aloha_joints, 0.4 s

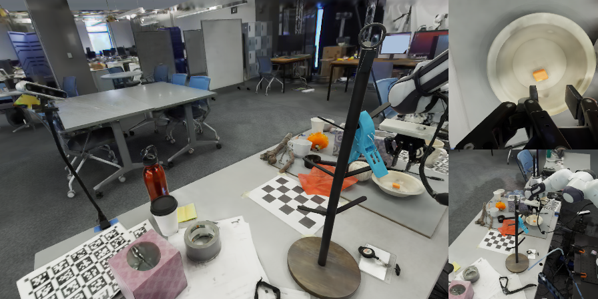R joints -16 53 -26 -84 27 131 47, 575 -421 102, 0 0 -100, 99 -13 0, 36. Camera 445 470 541, 71 -56 -44, -64 -76 -7
[-0.272, 0.930, -0.458, -1.472, 0.480, 2.289, 0.814, 0.42]

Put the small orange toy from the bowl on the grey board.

[-0.334, 1.001, -0.381, -1.451, 0.450, 2.369, 0.494, 0.42]
